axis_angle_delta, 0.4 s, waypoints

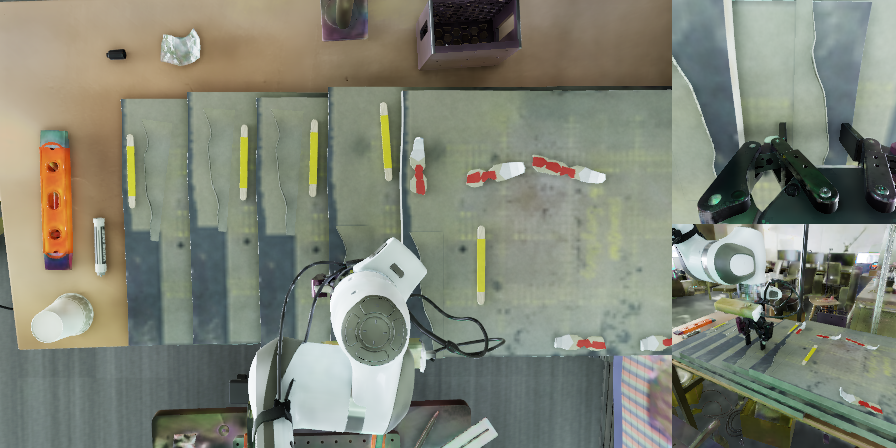R 467 -36 95, 0 1 -100, -2 100 1, 60. Camera 614 9 1046, -6 -1 -100, 2 -100 1

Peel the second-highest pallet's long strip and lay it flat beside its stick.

position: -0.1 0.1 0.1; rotation: -0.67 0.74 0.01 0.7; gripper: 0.5
